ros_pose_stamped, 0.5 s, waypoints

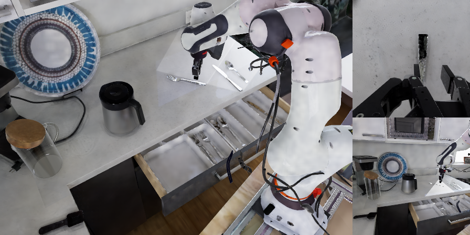R 614 -234 59, -1 1 -100, -49 87 2, 35. Camera -39 558 936, 46 -46 -76, -71 -71 0
pose: {position: {x: 0.6141, y: -0.2339, z: 0.0593}, orientation: {x: 0.251, y: -0.968, z: -0.008, w: 0.001}}
gripper: {position: 0.0355}

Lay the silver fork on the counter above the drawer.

pose: {position: {x: 0.6311, y: -0.2291, z: 0.0393}, orientation: {x: 0.262, y: -0.965, z: -0.001, w: 0.000}}
gripper: {position: 0.0348}
